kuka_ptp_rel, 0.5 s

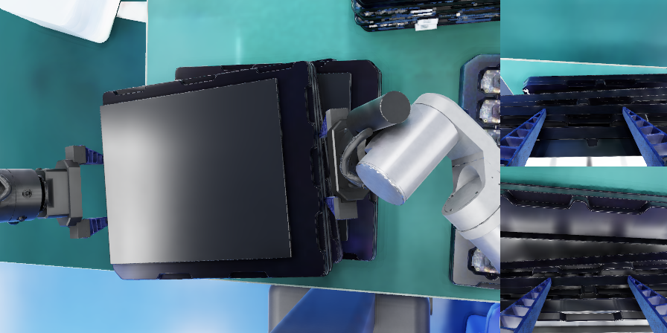R joints -39 -42 30 -105 -73 84 42, 329 -69 107, -4 43 -90, -100 -10 0, 103. L joints -2 80 -8 -101 102 70 -11, 283 344 109, 3 -38 -92, 100 10 -1, 103. Camera 309 -203 924, 2 31 -95, 1 -95 -31

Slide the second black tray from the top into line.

R: PTP_REL {A1 -2.32, A2 0.48, A3 0.06, A4 4.42, A5 -1.73, A6 0.89, A7 -4.45}
L: PTP_REL {A1 4.32, A2 1.04, A3 2.19, A4 -3.68, A5 -0.22, A6 -3.38, A7 -3.35}
